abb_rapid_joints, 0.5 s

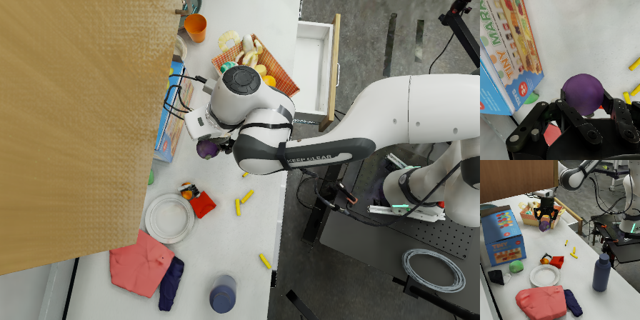R joints 8 17 5 -105 14 136 -88, 663 190 162, 20 23 -95, -98 -1 -20, 56. Camera 496 343 995, 8 -18 -98, -91 -41 0
MoveAbsJ [8.4,16.5,5.3,-105.5,13.5,136.2,-87.6], vmax, fine, tool0;
g_MoveTo 55.8;

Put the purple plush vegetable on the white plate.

MoveAbsJ [13.4,22.5,7.7,-101.3,13.2,142.9,-80.4], vmax, fine, tool0;
g_MoveTo 15.2;
